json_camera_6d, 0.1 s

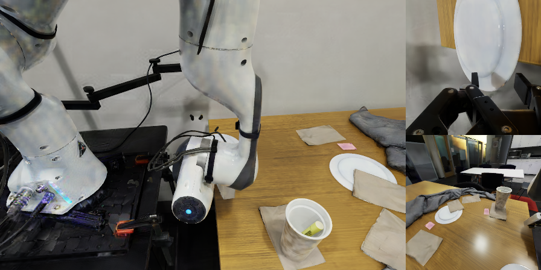R 9 91 757, 12 -18 98, 0 98 18, 50. Camera 572, -6 -78 -63
{"arm": {"position": [0.009, 0.091, 0.757], "rotation": [0.993, 0.018, -0.116, 0.003, 0.983, 0.182], "gripper": 0.050}}

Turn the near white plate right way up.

{"arm": {"position": [0.011, 0.097, 0.768], "rotation": [0.992, 0.023, -0.120, -0.003, 0.987, 0.158], "gripper": 0.050}}
